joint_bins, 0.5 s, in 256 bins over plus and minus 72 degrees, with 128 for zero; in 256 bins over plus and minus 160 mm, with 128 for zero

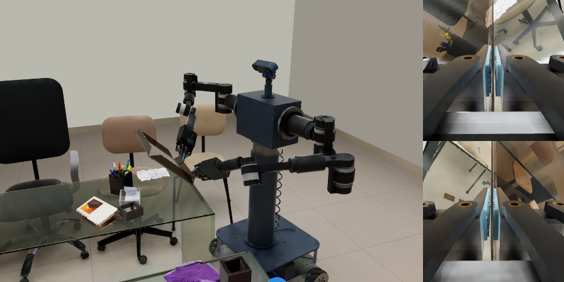R joints -1 33 -115 71 28 -30, 554 -28 150, 58 67 -46, 71 -16 68, 3. L joints 4 29 -85 34 -52 -58, 592 137 148, 25 -85 -45, -71 15 -68, 3. Torso joints 54. Base. Camera 1313 1463 860, -50 -80 -34, -85 53 0

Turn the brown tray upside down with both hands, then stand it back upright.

127 123 128 154 133 115 0 127 131 129 134 120 109 0 128 128 128 128
